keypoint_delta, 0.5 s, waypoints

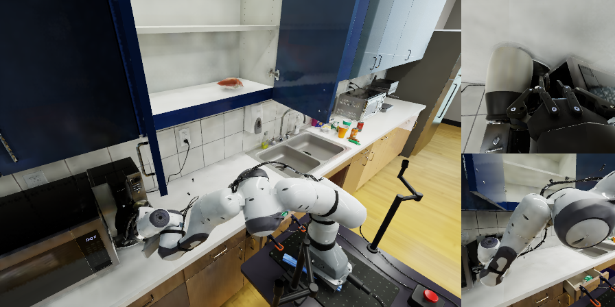R -464 862 673, -61 72 33, -48 -1 -87, 40. Camera 994, 0 52 86, 100 0 0

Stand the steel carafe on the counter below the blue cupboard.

R472530519493496500495497489
